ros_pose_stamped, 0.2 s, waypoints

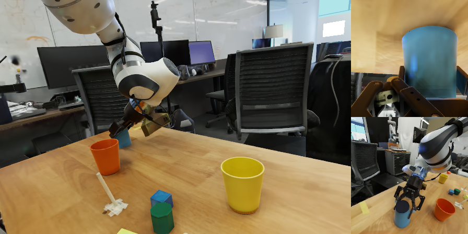R 595 275 48, -27 71 -65, -94 -35 0, 68. Camera 299 -441 291, 60 75 -27, 75 -65 -12
pose: {position: {x: 0.5950, y: 0.2754, z: 0.0484}, orientation: {x: -0.746, y: 0.517, z: 0.345, w: 0.238}}
gripper: {position: 0.0678}

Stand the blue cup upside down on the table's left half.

gripper: {position: 0.0880}
